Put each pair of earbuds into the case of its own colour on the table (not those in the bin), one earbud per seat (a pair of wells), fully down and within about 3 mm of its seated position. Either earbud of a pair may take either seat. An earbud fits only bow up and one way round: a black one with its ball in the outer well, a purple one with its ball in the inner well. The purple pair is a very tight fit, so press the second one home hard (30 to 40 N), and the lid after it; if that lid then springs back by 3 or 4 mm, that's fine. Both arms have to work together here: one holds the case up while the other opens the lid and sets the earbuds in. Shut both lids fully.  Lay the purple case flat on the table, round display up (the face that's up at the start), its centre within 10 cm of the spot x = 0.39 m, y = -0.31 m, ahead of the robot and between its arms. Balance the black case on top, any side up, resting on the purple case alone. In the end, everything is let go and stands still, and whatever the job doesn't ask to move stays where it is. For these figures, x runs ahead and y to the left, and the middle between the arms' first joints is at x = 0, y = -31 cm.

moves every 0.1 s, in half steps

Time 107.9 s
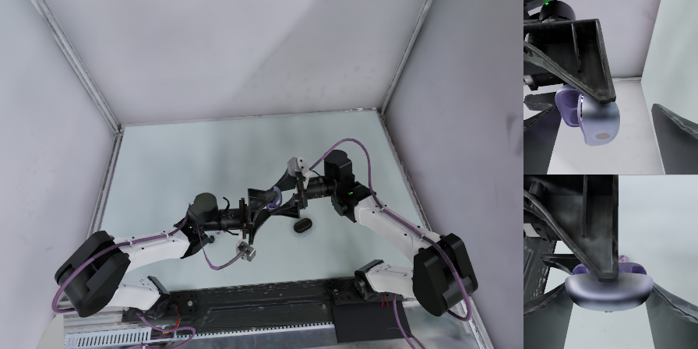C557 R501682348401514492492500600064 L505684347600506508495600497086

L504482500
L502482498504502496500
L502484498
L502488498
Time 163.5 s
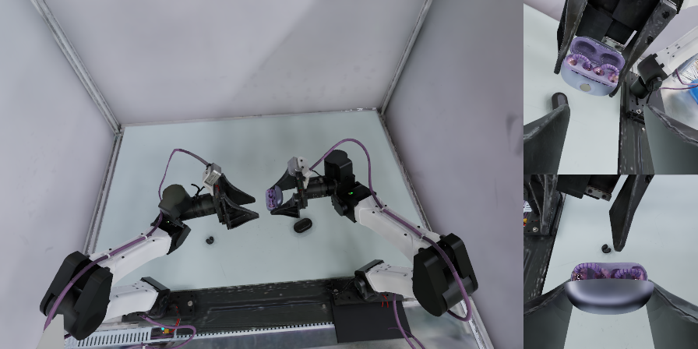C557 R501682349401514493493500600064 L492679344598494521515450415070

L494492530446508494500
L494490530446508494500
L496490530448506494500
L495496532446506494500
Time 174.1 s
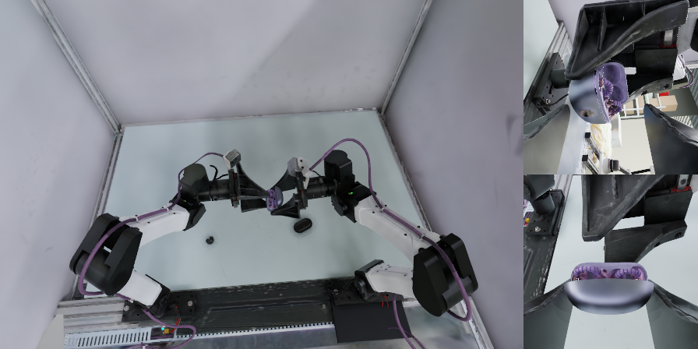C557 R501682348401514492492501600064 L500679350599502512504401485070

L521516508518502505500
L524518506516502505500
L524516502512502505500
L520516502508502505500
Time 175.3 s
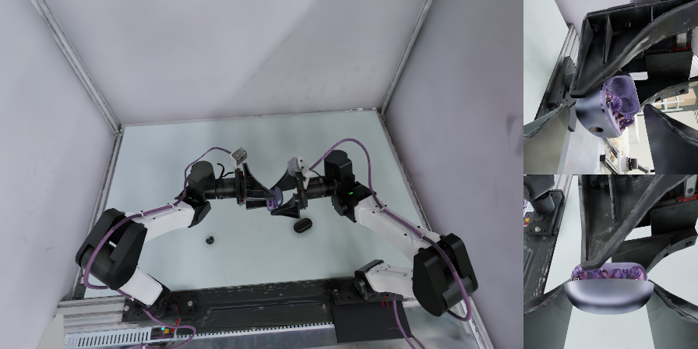C557 R501682348401514492492500600064 L504681351599504510506403476070

hold
hold
L500500500500500500460
L500500498500500500460
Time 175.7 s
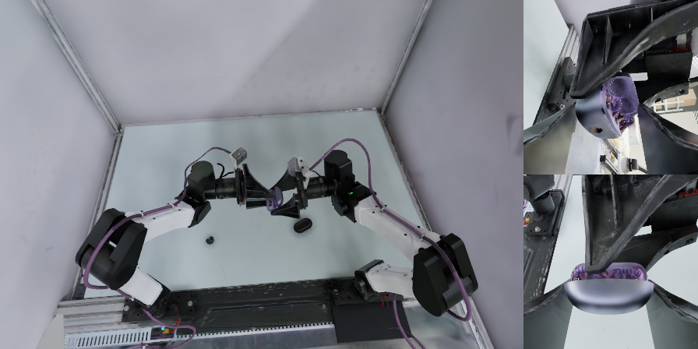C557 R501682348401514492492500600064 L504681351599504511507403476053

L500500498500500500460
L500496498502500498460
L500496496502502498460
L498496496504502498460
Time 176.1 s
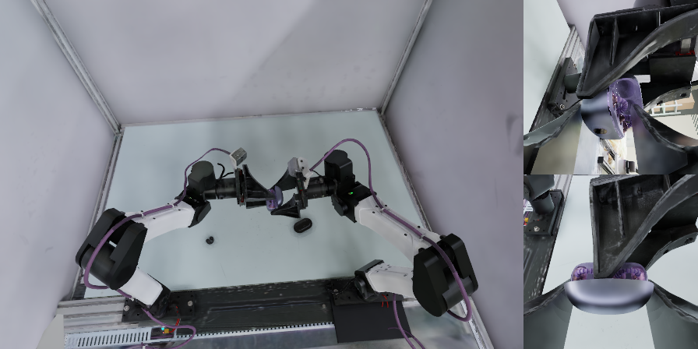C557 R501682348401514492492499600064 L504682352599505511508403479045

R500496500 L500502496
R500492500 L500508496506502497460
R500486500 L500514496506502497460
R500482500 L498518494506502497460
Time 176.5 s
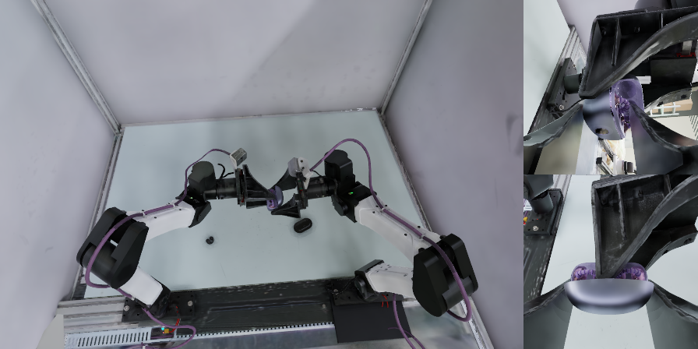C557 R501682349401514492492499600064 L504682352599505512507402480043

R498480498 L498516494508502499490
R498480498 L498514494508502499490
R498480498 L498514494508502501490
R498480498 L498514494508502501490
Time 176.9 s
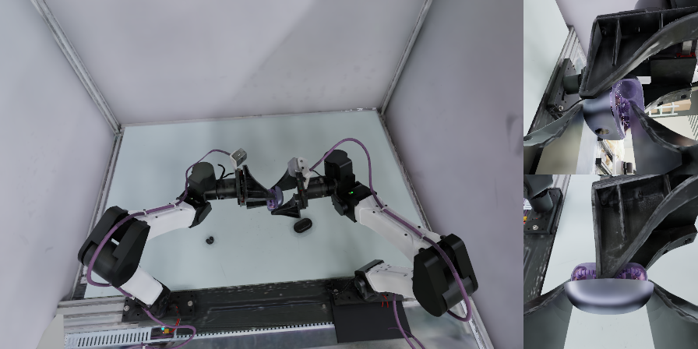C557 R501682349401514492492499600064 L504682352599504512506402480042

R498480498 L498514494508502501490
R498480498 L497514494508502501490
R498480498 L497514494508502501490
R498482498 L499516492508502501490
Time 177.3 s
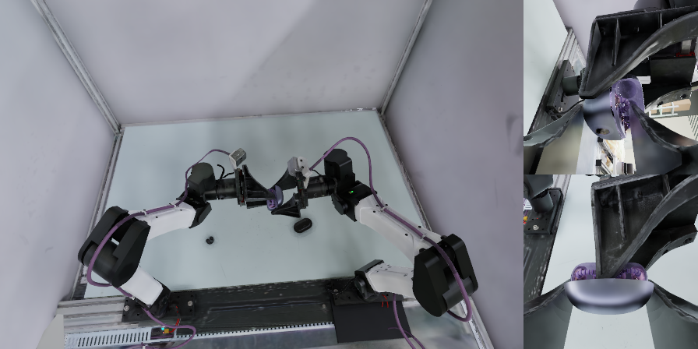C557 R501682349401515492492499600064 L504682352599503512505402479042

R498484498 L498518494502504502490
R498486498 L498518496496504502490
R500486500 L498520496490504503490
R498484500 L498518496486502503490
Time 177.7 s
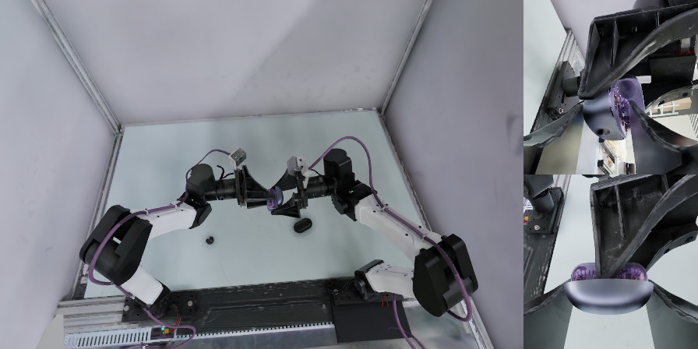C557 R501682348402516492493501600064 L504682352599501512504403478042

R498484500 L498518498482502503490
R498484500504498504490 L498518498478502504490
R498492500506498504490 L498514500476502504490
R498496500508496505490 L498508500476502504490
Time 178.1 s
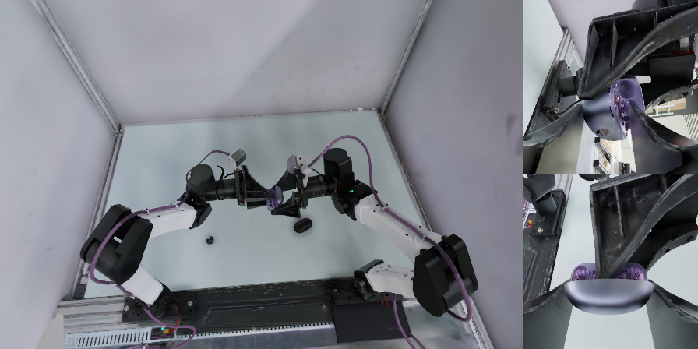C557 R501681348402516493493505600064 L504682352599500512503402480042

R498498502510496505490 L498506502476502504490
R498504502512496505490 L498500502476502504490
R498508502512496505490 L498496502478502504490
R498508502514496505490 L498496502478502504490
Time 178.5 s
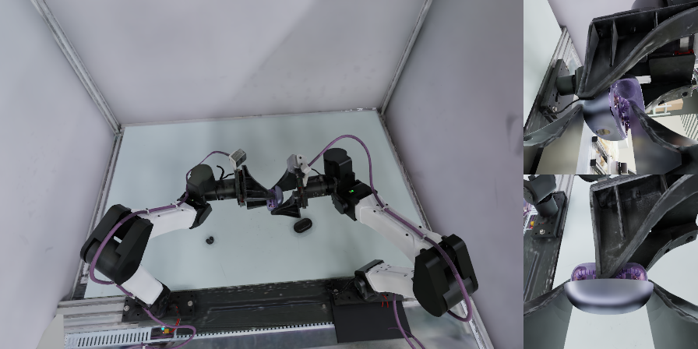C557 R501681348401515493494507600064 L504681352599500511503402482042

R498508502514496505490 L498496502480502504490
R500508502514496505490 L498498502480500504490
R500510502514496505490 L498498502480500504490
R500510502514496505490 L498498502480500504490
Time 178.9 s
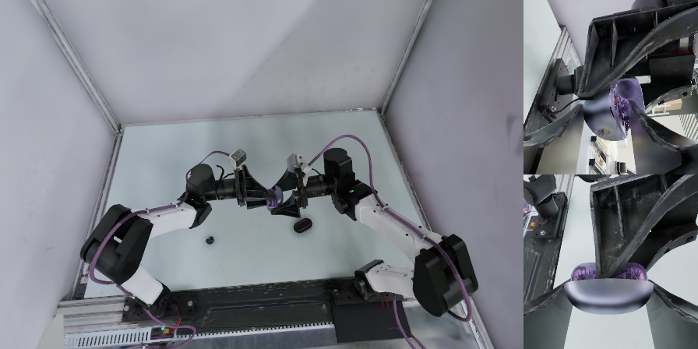C557 R501681348401515493494507600064 L504681352599500511502402482042

R500510502516496505490 L498498502482500505490
R500510502516496503490 L498498502482500505490
R498508500514496503490 L500498502482500505490
R500508502512496501490 L500496500482500503463
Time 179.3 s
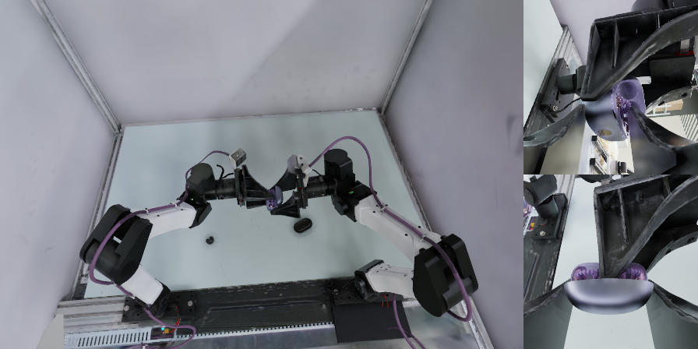C557 R501681348401514492493506600064 L504682352599502511504402482039

R500508502510498501490 L500496500482500503463
R500508502510498501490 L500496500482500503463
R500508502510498501490 L500498500482500501490
R500508504510498499490 L500496502484500501490
